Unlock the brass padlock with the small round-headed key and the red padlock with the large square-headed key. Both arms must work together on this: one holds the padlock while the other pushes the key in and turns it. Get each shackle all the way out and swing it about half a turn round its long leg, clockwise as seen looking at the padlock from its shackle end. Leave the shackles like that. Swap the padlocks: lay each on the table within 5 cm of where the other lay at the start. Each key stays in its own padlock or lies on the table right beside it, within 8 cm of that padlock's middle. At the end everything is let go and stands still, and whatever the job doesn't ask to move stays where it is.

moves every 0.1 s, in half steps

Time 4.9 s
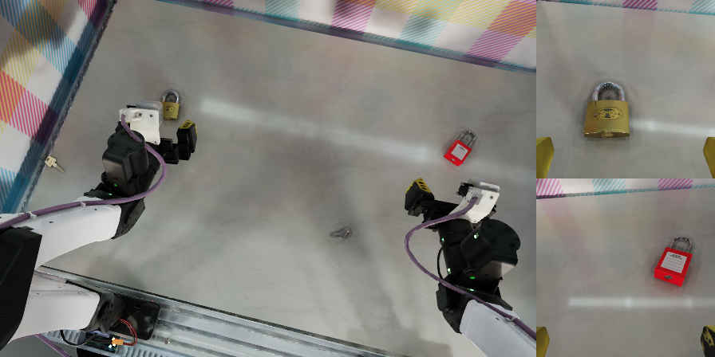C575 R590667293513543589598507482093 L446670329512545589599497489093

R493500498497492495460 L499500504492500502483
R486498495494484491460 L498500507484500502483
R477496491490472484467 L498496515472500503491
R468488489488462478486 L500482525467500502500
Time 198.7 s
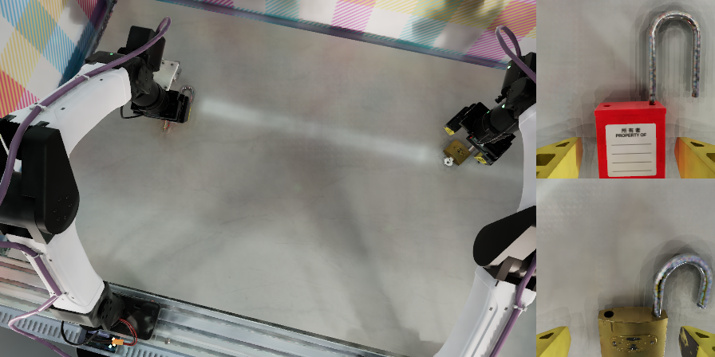C575 R612679321506599508567502425066 L443684340504598520598500482056

R492452477492500502500 L502414516510500498500
R489470464489498505500 L501406514512500497500
R484478444483500506500 L498398499512500497500
R481458439486500503500 L493388487514500497500
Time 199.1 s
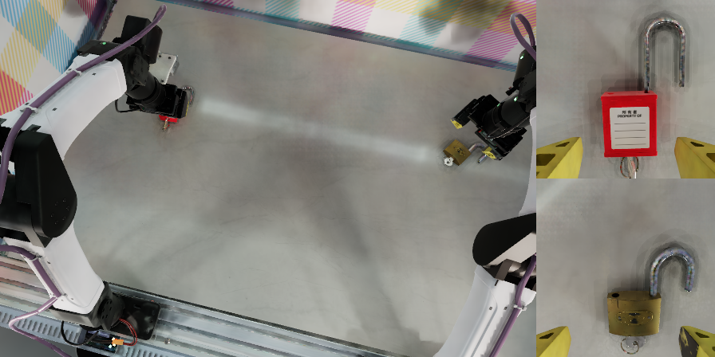C575 R612673321506599509567503425066 L443678340503598519598500482056

R479438439490500502500 L492390483514502497500
R483422447 L489400482514502497500
R488440460 L491428488512502497500
R489470464494500501500 L495448495510502498500
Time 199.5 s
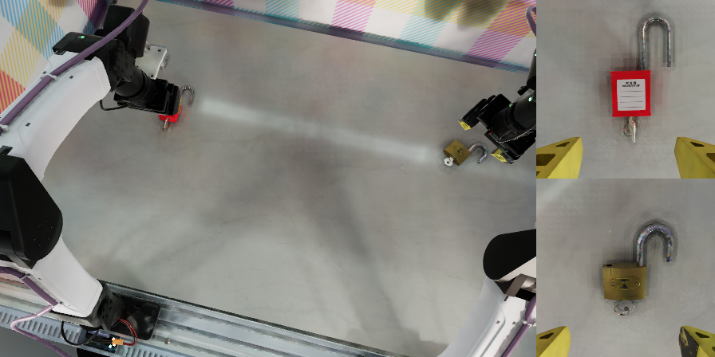C575 R611665316506599510567503425066 L442667337504597522598500482056

R490494467490500502500 L498462499508502498500
R490500469490500502500 L500468500508502498500
R494494475492500502500 L500468502508502498500
R494492477492500502500 L499466504510502498500
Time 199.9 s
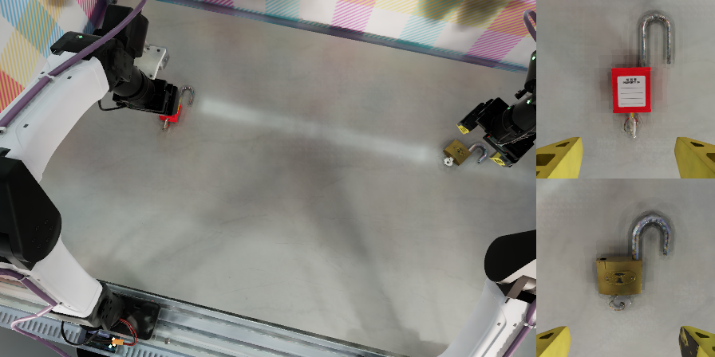C575 R610665314505600507567502425066 L442666337504598522598500482056

R496486483 L499468504508502498500
R494488485 L501476504506502499500
R498488490 L501488504
R499494494 L501496504
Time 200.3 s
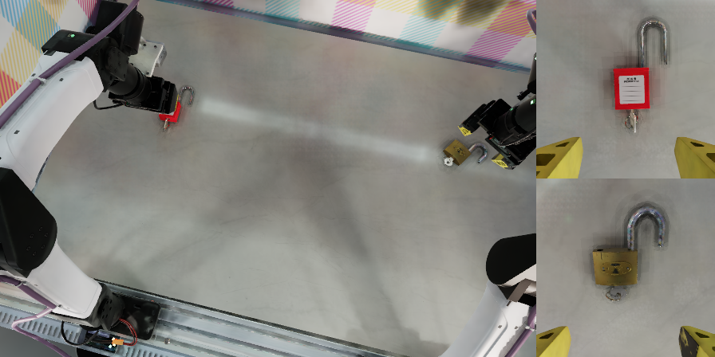C575 R609663313505600506567501425066 L441663337504597524598500481056

L501498506
R500506500 L501496506
R500506502 L503496505
R500506502 L503498505
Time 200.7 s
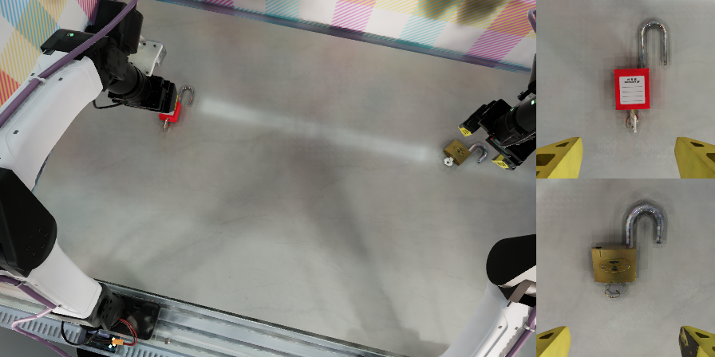C575 R609663312505600506567501425066 L441663337504597525598501481056

R500506502
R500506502
R500506502
R500504502
R500504502
R500504502
R500504502
R500504502
R500504502
R500504502
R500504502
R500504502
R500504502
R500504502
R500504502
R500504502
R500504502
R500504502
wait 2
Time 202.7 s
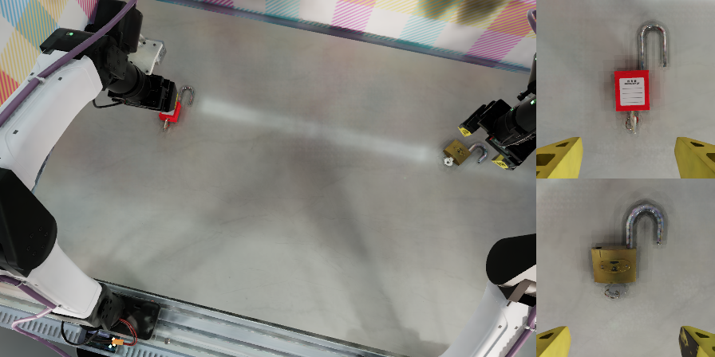C575 R609663312505600505567501425066 L441662337504597525598501481056

hold
hold
hold
hold
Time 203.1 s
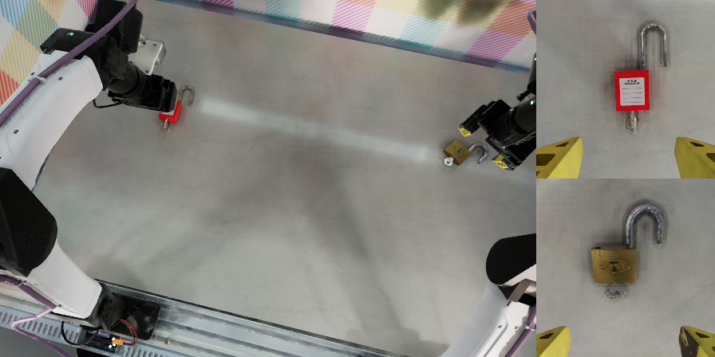C575 R609663312505600505567501425066 L441663337504597525598501481056

done
